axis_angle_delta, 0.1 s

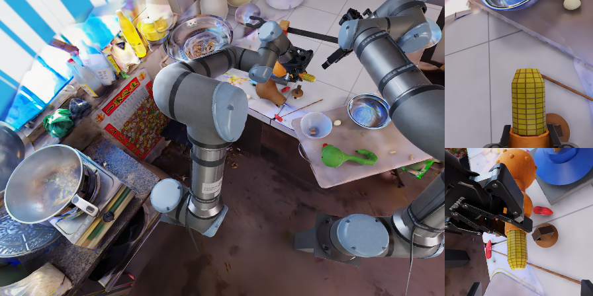R 622 -190 250, -6 48 -87, 76 -55 -35, 88. L 629 -105 167, 19 -51 -84, -83 38 -42, 35. Camera -108 3 973, 38 19 -91, 21 -97 -11

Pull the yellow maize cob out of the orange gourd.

right position: -1.5 2.6 -4.0; rotation: 0.86 0.20 0.47 1.8
left position: 0.0 0.0 0.0; gripper: 0.0
